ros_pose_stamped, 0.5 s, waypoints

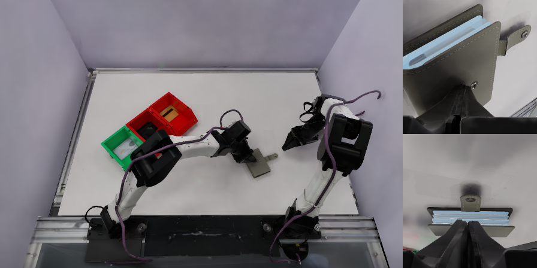R 300 -329 51, -11 31 -95, -93 -37 -1, 0. L 261 -196 33, 23 -61 -76, 27 -71 65, 0. Camera -166 12 948, 51 0 -86, 0 -100 0
right_pose: {position: {x: 0.3004, y: -0.3290, z: 0.0511}, orientation: {x: -0.816, y: 0.554, z: 0.134, w: 0.096}}
right_gripper: {position: 0.0000}
left_pose: {position: {x: 0.2613, y: -0.1958, z: 0.0331}, orientation: {x: 0.922, y: 0.169, z: 0.060, w: 0.343}}
left_gripper: {position: 0.0000}

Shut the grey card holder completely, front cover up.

right_pose: {position: {x: 0.2992, y: -0.3284, z: 0.0176}, orientation: {x: -0.815, y: 0.554, z: 0.138, w: 0.094}}
left_pose: {position: {x: 0.2707, y: -0.1828, z: 0.0387}, orientation: {x: 0.926, y: 0.173, z: 0.061, w: 0.329}}
